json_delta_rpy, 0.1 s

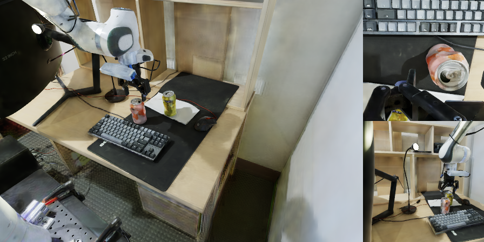R 579 128 150, -2 2 -100, -10 99 2, 88. Camera 83 -451 629, 64 44 -64, 56 -83 -1

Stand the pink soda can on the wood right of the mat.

{"arm": {"position": {"x": 2.4, "y": 1.7, "z": -0.5}, "rotation": {"roll": -0.1, "pitch": -0.1, "yaw": 0.1}}}
